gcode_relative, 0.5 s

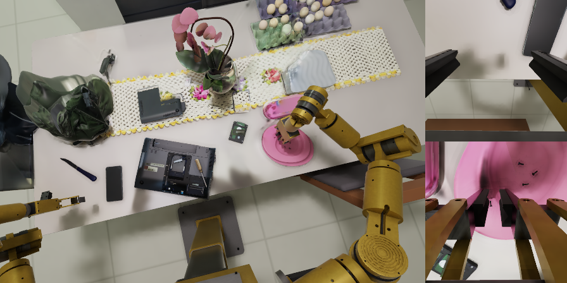R 439 -451 52, 2 -13 -99, -99 -17 0, 15. L 350 484 133, 2 -2 -100, 2 -100 2, 91. Camera 300 -98 1052, 18 -4 -98, -22 -98 0

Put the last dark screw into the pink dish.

T1 G91 G1 X3.4 Y2.9 Z0.7 A-0.7 B0.0 C0.7 S16.0
